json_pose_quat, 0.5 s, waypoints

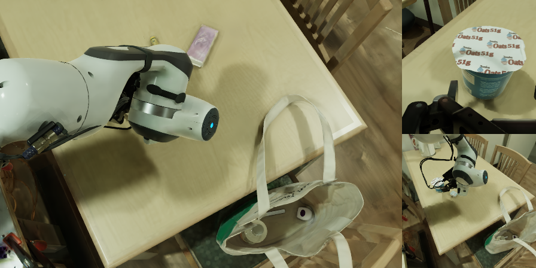R 474 125 72, -44 74 -50, 86 52 1, 87. Camera 486 -347 1032, 14 25 -96, 88 -47 0
{"arm": {"position": [0.474, 0.125, 0.072], "rotation": [0.433, -0.425, -0.755, -0.248], "gripper": 0.087}}

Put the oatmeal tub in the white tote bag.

{"arm": {"position": [0.440, 0.177, 0.036], "rotation": [0.433, -0.426, -0.755, -0.246], "gripper": 0.088}}
